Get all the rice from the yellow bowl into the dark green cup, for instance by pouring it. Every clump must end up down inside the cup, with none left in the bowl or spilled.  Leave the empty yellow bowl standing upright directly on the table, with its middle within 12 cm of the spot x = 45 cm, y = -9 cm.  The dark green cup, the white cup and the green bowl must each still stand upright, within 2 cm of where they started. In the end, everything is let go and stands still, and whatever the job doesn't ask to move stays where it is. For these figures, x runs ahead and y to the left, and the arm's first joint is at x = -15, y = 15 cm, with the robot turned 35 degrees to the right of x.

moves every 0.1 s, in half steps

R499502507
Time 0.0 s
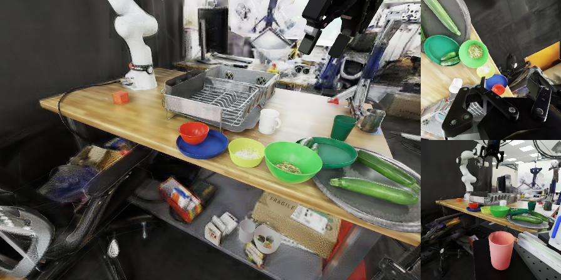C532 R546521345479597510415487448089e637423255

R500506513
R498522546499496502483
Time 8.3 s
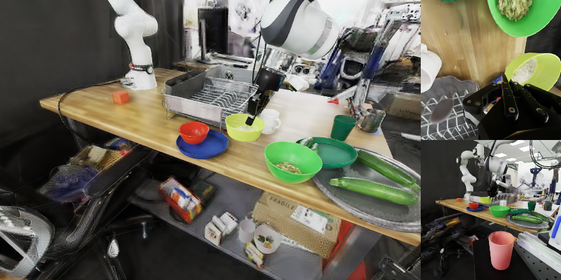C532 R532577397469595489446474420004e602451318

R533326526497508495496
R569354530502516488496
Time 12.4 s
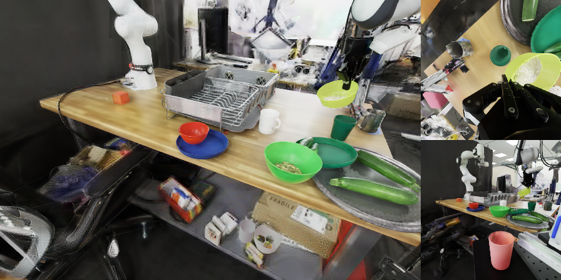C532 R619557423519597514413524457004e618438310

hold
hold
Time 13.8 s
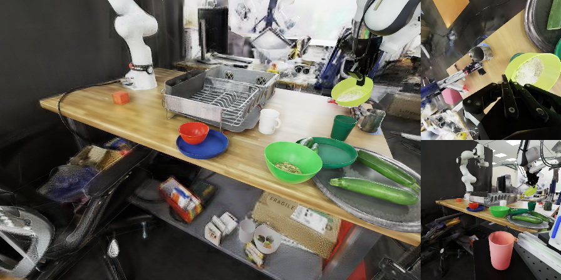C532 R632554425536591519420541456004e618438309

R562500516510502461496
R557506520510502461496
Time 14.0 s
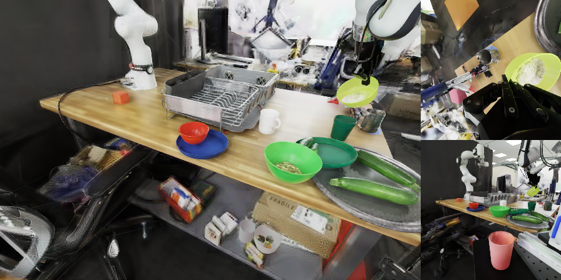C532 R637553426546586522425551457004e616438310

R553508521510502461496
R547510522510504461496
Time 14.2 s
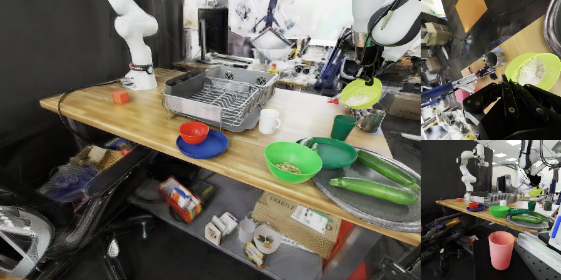C532 R641554426553582524430558458004e614439310

R544510522510504461496
R534510521511504459496
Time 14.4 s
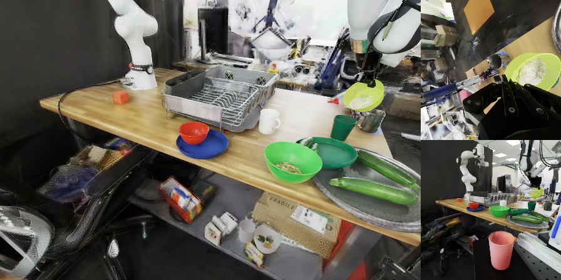C532 R644555426559577525435564458004e611441312

R529510522512504458496
R517508520512504458496
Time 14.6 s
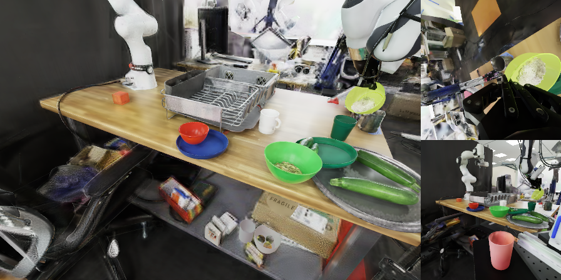C532 R645557426565571527440569460004e608443313

R509508521512504458496
R497500521512504458496
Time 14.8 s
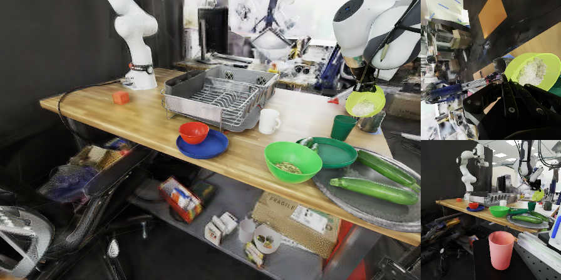C532 R645559426570566527446574460004e604446313

R492492522512504458496
R488482524512504461496
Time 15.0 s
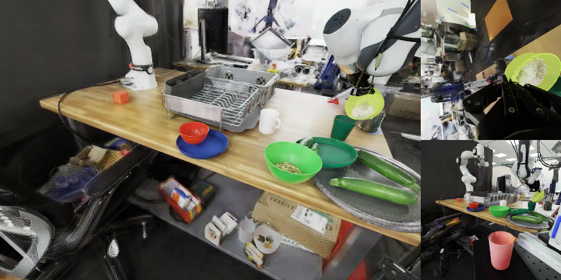C532 R644560425575560528452579461004e600448314

R485476524512504461496
R486472522513502464496
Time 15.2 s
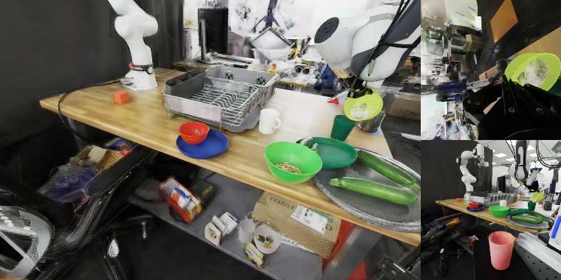C532 R642560425579554528457582462004e597451314

R486472522513502464496
R487472521513502466496
